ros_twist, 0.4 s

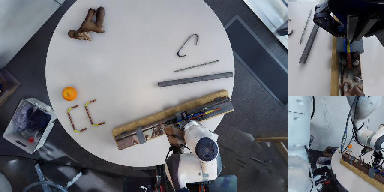R 517 50 151, 0 1 -100, -93 -37 0, 8. Camera 757 231 1100, -13 1 -99, 1 -100 -1

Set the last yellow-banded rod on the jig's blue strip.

twist: {linear: {x: 0.001, y: 0.001, z: 0.001}, angular: {x: 0.00, y: 0.00, z: 0.00}}
gripper: {position: 0.000}
